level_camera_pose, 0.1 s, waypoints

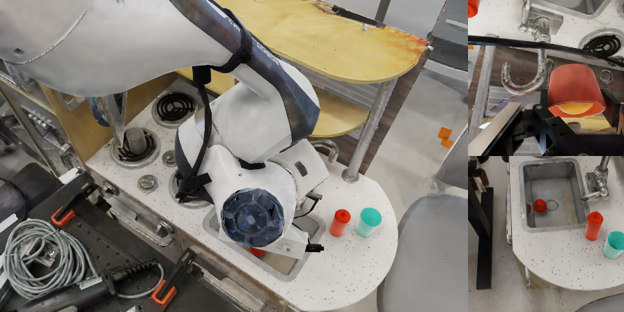R 78 642 425, 17 74 66, -97 -1 25, 57. Camera 896, 0 82 58, 100 0 0
R520660356517574566403499525057

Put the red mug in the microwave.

R510656364520574564404500529017
